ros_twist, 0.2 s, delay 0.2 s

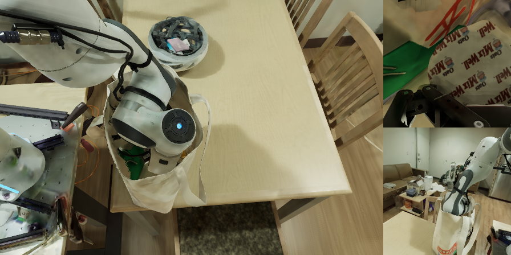R 396 54 55, -20 27 -94, 86 51 -4, 82. Camera 479 -295 852, 2 47 -88, 100 -6 -1

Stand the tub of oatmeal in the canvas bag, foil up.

twist: {linear: {x: 0.002, y: 0.000, z: 0.000}, angular: {x: 0.00, y: -0.01, z: 0.00}}
gripper: {position: 0.042}
